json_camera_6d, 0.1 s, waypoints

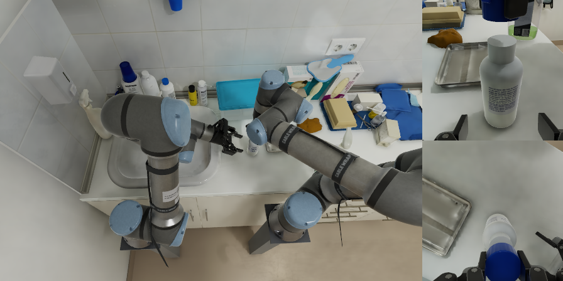R 204 -37 1001, 2 52 85, -84 46 -27, 37. L 146 17 1094, 88 28 38, -4 85 -52, 77. Camera 1015, -1 -52 -85
{"right": {"position": [0.204, -0.037, 1.001], "rotation": [0.535, 0.715, -0.450, -0.845, 0.465, -0.265], "gripper": 0.037}, "left": {"position": [0.146, 0.017, 1.094], "rotation": [0.470, -0.439, -0.765, -0.045, 0.854, -0.518], "gripper": 0.077}}

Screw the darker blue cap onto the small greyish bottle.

{"right": {"position": [0.203, -0.037, 1.001], "rotation": [0.535, 0.715, -0.450, -0.845, 0.465, -0.265], "gripper": 0.000}, "left": {"position": [0.175, 0.026, 1.107], "rotation": [0.468, -0.440, -0.766, -0.045, 0.854, -0.518], "gripper": 0.078}}
